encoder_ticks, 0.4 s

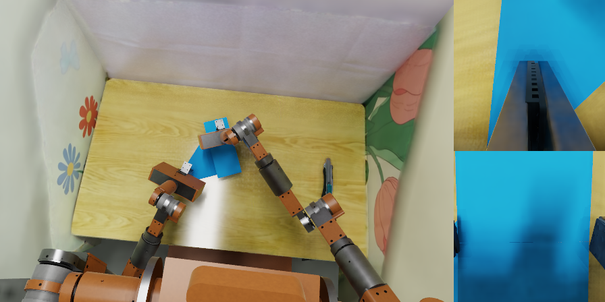R joints 144 -112 -124 -55 10 89 21, 511 91 52, 34 16 -93, 36 -93 -2, 83. L joints -75 -104 130 -128 26 92 -3, 378 181 18, 49 -18 -86, -35 -94 0, 0. Camera 72 36 1247, 31 2 -95, 11 -99 2
3684,770,633,1419,2158,3059,2289,83,1192,867,3523,591,2342,3090,2013,0

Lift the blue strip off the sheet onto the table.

3545,875,723,1170,2084,3165,2238,78,1188,866,3522,595,2342,3100,2014,0
